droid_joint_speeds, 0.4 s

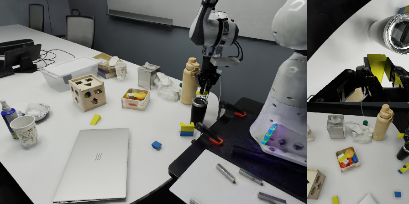R joints -28 20 -1 -149 21 161 -25, 338 -183 158, -6 17 -98, 43 89 13, 29. Camera -13 594 599, 56 -64 -53, -75 -67 1

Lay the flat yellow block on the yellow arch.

[0.43, -0.08, -0.29, 0.02, -0.31, -0.28, 1.09, 1.00]
